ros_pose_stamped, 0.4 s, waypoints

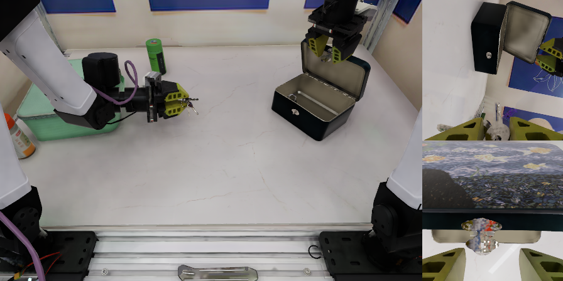R 366 -270 185, 10 -15 -98, -79 -62 2, 35. L 326 56 100, 22 -96 -17, 17 -13 98, 16. Camera -150 -21 477, 67 2 -74, 1 -100 -3
right_pose: {position: {x: 0.3660, y: -0.2703, z: 0.1850}, orientation: {x: 0.896, y: -0.435, z: 0.075, w: 0.045}}
right_gripper: {position: 0.0354}
left_pose: {position: {x: 0.3264, y: 0.0563, z: 0.1002}, orientation: {x: 0.753, y: 0.136, z: 0.027, w: 0.644}}
left_gripper: {position: 0.0157}

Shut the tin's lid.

right_pose: {position: {x: 0.3659, y: -0.2703, z: 0.1882}, orientation: {x: 0.897, y: -0.433, z: 0.078, w: 0.044}}
right_gripper: {position: 0.0363}
left_pose: {position: {x: 0.3265, y: 0.0563, z: 0.1003}, orientation: {x: 0.753, y: 0.136, z: 0.028, w: 0.644}}
left_gripper: {position: 0.0000}
